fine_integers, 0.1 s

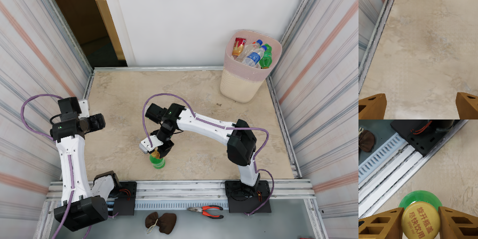R 119 108 170, -43 43 -80, 71 70 0, 29. L 231 377 238, 54 17 -83, 30 -95 0, 63. Camera -166 0 962, 49 0 -87, -1 -100 -1
11915,10834,17003,-9790,-23232,-3262,2878,23054,37708,23751,-28869,-4414,-8868,6308

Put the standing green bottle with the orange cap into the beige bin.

15168,6622,22533,-11354,-23833,-4812,2438,23038,37708,23742,-28868,-4392,-8844,6416
